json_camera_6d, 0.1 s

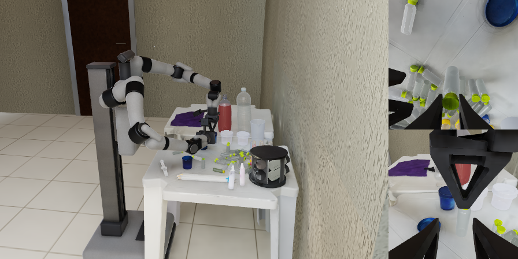R 80 22 1914, 23 -27 93, 97 2 -23, 34. L 102 -2 1956, 1 94 34, 28 -33 90, 16. Camera 832, 0 -94 -34
{"right": {"position": [0.080, 0.022, 1.914], "rotation": [-0.041, -0.962, -0.270, 0.973, 0.023, -0.230], "gripper": 0.034}, "left": {"position": [0.102, -0.002, 1.956], "rotation": [-0.961, -0.088, 0.262, 0.276, -0.327, 0.904], "gripper": 0.016}}

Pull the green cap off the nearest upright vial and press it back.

{"right": {"position": [0.055, 0.057, 1.900], "rotation": [-0.003, -0.995, -0.098, 0.978, 0.017, -0.208], "gripper": 0.037}, "left": {"position": [0.077, 0.002, 1.952], "rotation": [-0.959, -0.089, 0.270, 0.285, -0.326, 0.901], "gripper": 0.009}}
